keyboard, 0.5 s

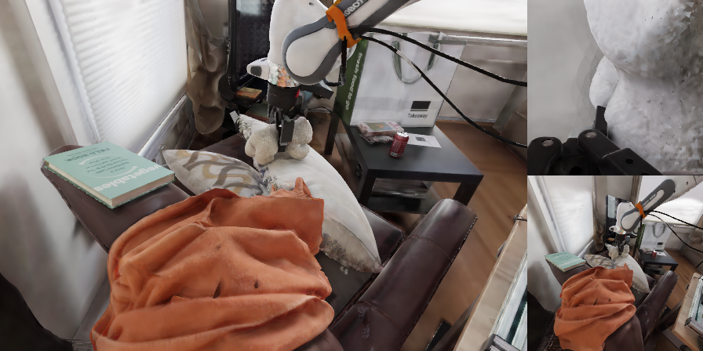R 58 402 709, -2 100 6, 23 6 -97, 75. Camera 784, 3 59 81, 100 -6 0

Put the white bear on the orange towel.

> a21 r74 s54 i1 e6 x40
